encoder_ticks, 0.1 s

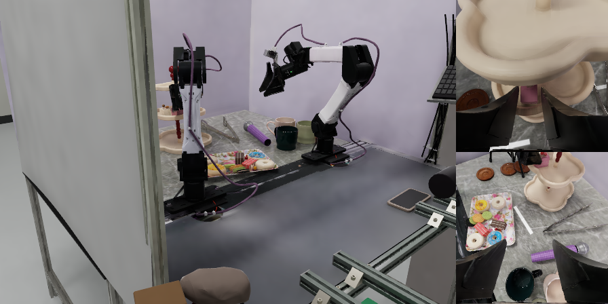R joints -9 57 51 -38 -61 -40, 252 -207 247, 47 81 -34, 86 -50 0, 85. L joints -34 100 63 13 -23 -8, 446 78 178, 92 -16 -36, -17 -98 -2, 38. Camera -881 879 583, 73 -58 -36, -62 -78 0
1949,2701,2625,1611,1355,1597,85,1656,3183,2770,2193,1792,1958,38

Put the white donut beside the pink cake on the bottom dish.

2062,2651,2563,1742,1548,1803,86,1631,3095,2739,2131,1767,1946,39
